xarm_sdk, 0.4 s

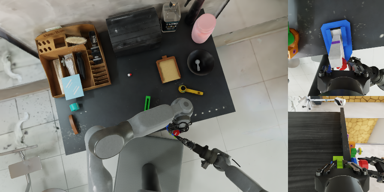R 360 -85 -51, 37 93 0, -3 2 100, 18. L 381 -72 30, -36 -9 -93, 23 -97 1, 46. Camera 421 114 1150, 12 1 -99, 14 -99 1
right.set_servo_cartesian([359.5, -84.8, -51.0, 90.3, 2.1, 158.1])
right.set_gripper_position(171)
left.set_servo_cartesian([381.3, -72.1, 29.8, 179.6, 21.6, 13.3])
left.set_gripper_position(442)

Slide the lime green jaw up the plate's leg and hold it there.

right.set_servo_cartesian([363.5, -85.2, -48.1, 90.0, 2.4, 157.6])
right.set_gripper_position(35)
left.set_servo_cartesian([384.1, -74.3, 32.2, 179.2, 21.6, 48.7])
left.set_gripper_position(451)
